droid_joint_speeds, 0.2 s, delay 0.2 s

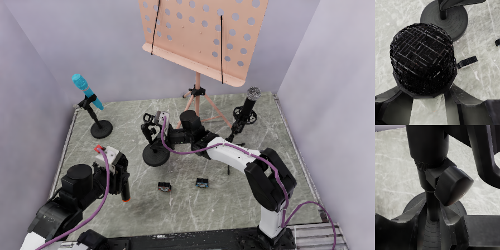R joints 37 108 73 16 -44 -9, 338 98 199, 12 97 -23, 99 -14 -7, 16. L joints -27 38 46 -38 1 1, 212 193 241, 77 -42 -49, -48 -88 0, 37. Camera -84 -25 924, 57 -2 -82, -6 -100 -2

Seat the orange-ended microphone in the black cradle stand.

[0.08, 0.57, 0.71, -0.36, -0.39, -0.24, 1.00, 0.00, 0.00, 0.00, 0.00, 0.00, 0.00, 1.00]
